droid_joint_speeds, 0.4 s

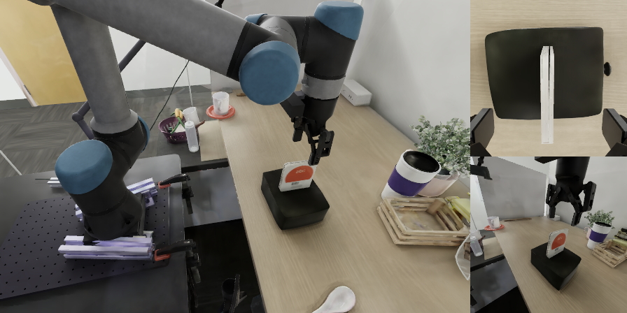R joints -202 -86 106 -110 -90 -202, 512 -60 208, 0 0 -100, 0 100 0, 85. Camera 253 -451 577, 16 73 -67, 98 -22 0

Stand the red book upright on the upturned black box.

done
